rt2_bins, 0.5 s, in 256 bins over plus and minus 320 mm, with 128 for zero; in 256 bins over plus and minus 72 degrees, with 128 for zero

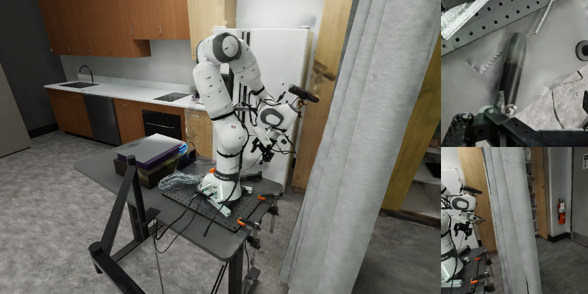R 240 -27 133, -11 45 -89, 46 81 36, 87. Camera -782 -490 727, 74 51 -43, 57 -82 0

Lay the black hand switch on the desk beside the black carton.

0 128 128 128 128 128 128 1
